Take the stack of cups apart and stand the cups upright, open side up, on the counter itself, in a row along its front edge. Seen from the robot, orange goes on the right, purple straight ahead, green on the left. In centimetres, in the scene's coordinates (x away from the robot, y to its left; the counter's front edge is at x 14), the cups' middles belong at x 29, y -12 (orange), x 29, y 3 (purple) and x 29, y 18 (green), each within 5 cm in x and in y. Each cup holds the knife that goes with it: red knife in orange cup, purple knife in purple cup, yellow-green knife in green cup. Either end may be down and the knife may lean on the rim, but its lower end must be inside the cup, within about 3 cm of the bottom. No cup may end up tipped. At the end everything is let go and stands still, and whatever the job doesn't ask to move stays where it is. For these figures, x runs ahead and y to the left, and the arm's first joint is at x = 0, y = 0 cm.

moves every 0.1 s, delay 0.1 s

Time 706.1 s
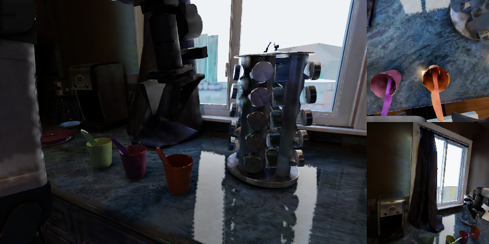C515 R488522354511598516580501440072

hold
hold
hold
hold
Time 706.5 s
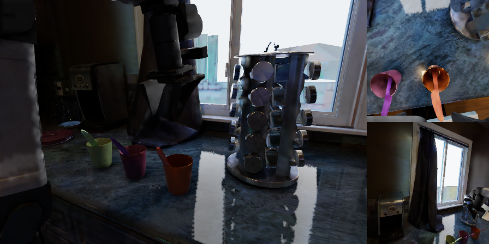C515 R488522354511598516580501440072

hold
hold
hold
hold
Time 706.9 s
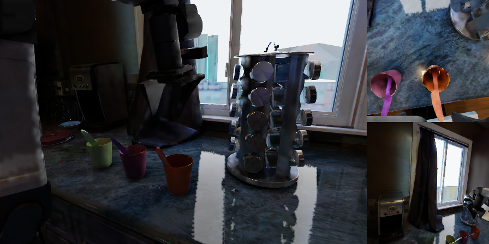C515 R488522354511598516580501440072

done
